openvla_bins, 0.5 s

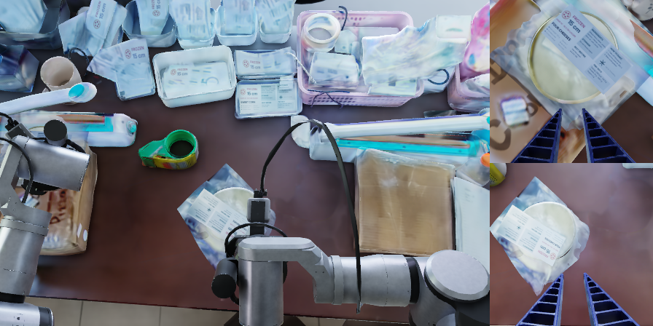R 30 167 924, 1 -8 100, 100 2 -1, 30. L -422 24 980, -37 5 93, 71 -63 32, 30. Camera 1028, 0 -35 -94

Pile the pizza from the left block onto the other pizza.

167 119 101 128 128 128 75 128 130 133 127 128 128 0
